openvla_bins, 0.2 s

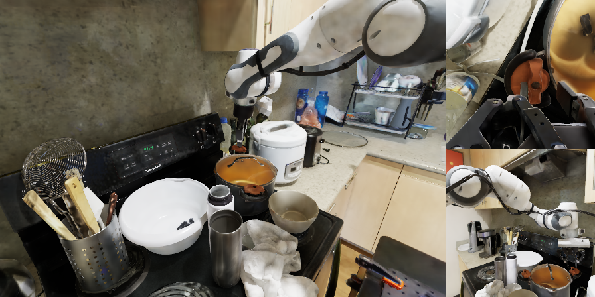R 71 -31 888, -3 82 56, -23 54 -81, 34. Camera 542, -2 -91 -42

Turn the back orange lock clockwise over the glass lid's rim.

128 128 128 128 128 128 110
